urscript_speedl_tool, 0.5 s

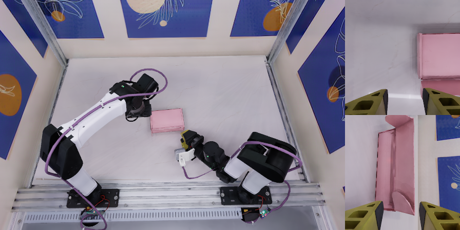R 40 877 410, -65 25 71, -3 -95 31, 39. L -138 788 482, -4 93 36, 99 1 10, 38. Camera 955, 0 86 51, 100 0 0

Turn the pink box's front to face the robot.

speedl(in_tool([0.020, 0.054, -0.006, 0.47, 0.00, 0.36]), a=5) # right
rq_move(158) # right
speedl(in_tool([-0.001, 0.000, 0.000, 0.00, 0.00, 0.00]), a=5) # left
rq_move(153) # left
